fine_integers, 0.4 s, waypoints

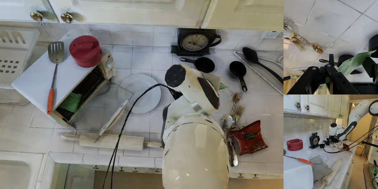R 612 -296 126, 22 -58 -79, 93 37 -1, 53. Camera 261 16 887, 41 -3 -91, -8 -100 -1
61153,-29580,12650,14320,21119,-5033,5295

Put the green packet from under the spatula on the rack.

59634,-16856,14009,8364,24567,-2201,4283
